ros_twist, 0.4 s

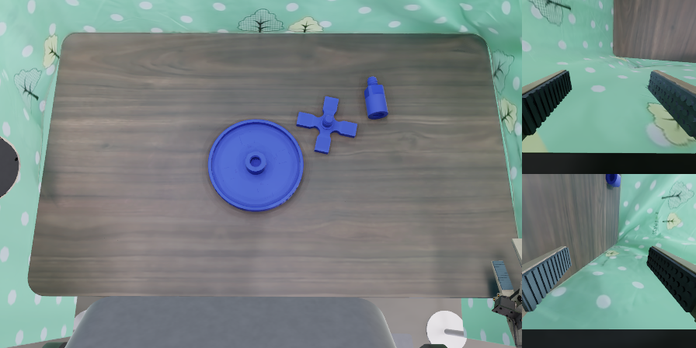R 229 -443 126, 94 2 -34, 34 2 94, 76. L 467 417 427, 58 1 -81, -81 1 -58, 76. Camera 138 -14 901, 28 0 -96, 1 -100 0

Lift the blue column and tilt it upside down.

right_twist: {linear: {x: 0.038, y: 0.033, z: -0.001}, angular: {x: 0.69, y: -0.05, z: -0.16}}
right_gripper: {position: 0.076}
left_twist: {linear: {x: 0.039, y: -0.044, z: -0.010}, angular: {x: 0.00, y: 0.00, z: 0.00}}
left_gripper: {position: 0.076}
